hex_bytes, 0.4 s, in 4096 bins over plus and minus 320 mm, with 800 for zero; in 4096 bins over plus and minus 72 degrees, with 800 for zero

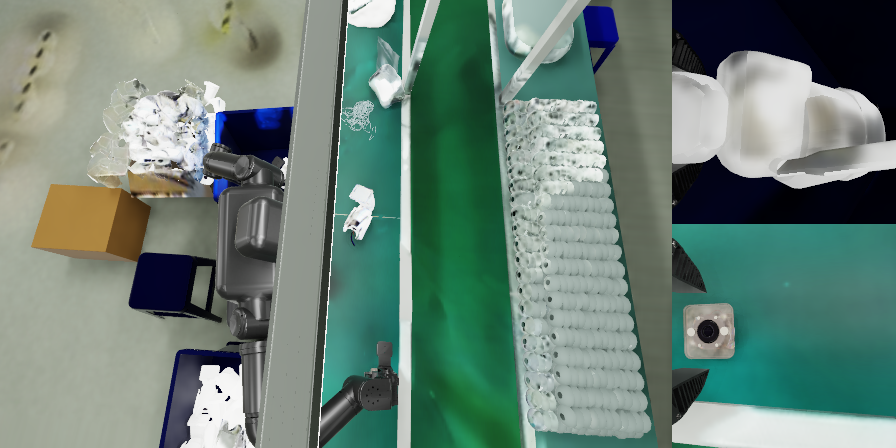R 155 1337 -178, 0 100 -1, 100 0 -3, 61. L -288 1703 761, 27 84 46, 77 10 -63, 62. Camera 1792, 0 96 28, 100 0 0

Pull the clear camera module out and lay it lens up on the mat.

80080080080080080056C7D7805840800800800C74
